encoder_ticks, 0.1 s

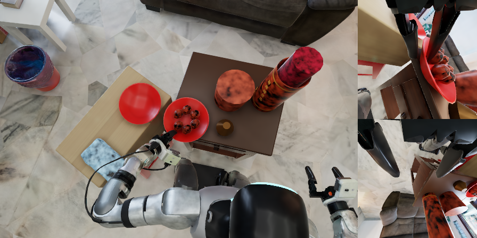R joints 54 -35 -44 -40 51 25 31, 172 -276 882, 88 18 -43, -19 98 1, 78. L joints 29 69 -5 -17 40 -16 -11, 209 211 778, 64 -37 -67, 58 -34 74, 21. Camera 55 148 1609, 26 6 -96, 20 -98 -1
2661,1654,1551,1598,2631,2327,2400,78,2377,2829,1989,1855,2502,1864,1922,21

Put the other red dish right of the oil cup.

2661,1654,1551,1598,2631,2327,2400,78,2494,2870,2076,1817,2476,1857,1959,22
